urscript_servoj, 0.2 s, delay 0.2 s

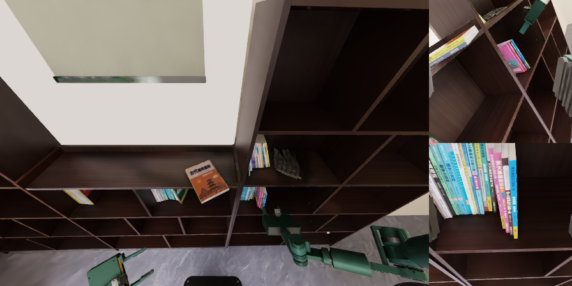R joints -88 63 29 -87 -50 62 105, 439 -334 273, 86 -1 -52, -1 -100 1, 79. L joints 118 67 -49 -74 -6 -50 36, 178 256 403, 54 -84 -5, -74 -44 -50, 76. Torso joints 395. Base. Camera 57 -2 1116, 75 0 -66, 0 -100 1
servoj([-1.5272, 1.1028, 0.5114, -1.5129, -0.8684, 1.0886, 1.8247]) # right
rq_move(3) # right
servoj([2.0667, 1.1711, -0.8473, -1.2840, -0.0977, -0.8777, 0.6363]) # left
rq_move(13) # left
set_torso([0.395])
set_base([0.000, 0.000, 0.0000])

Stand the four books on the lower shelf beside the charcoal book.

servoj([-1.5656, 1.1050, 0.5304, -1.5319, -0.9220, 1.0962, 1.8434]) # right
rq_move(0) # right
rq_move(17) # left
set_base([0.000, 0.000, -0.0012])
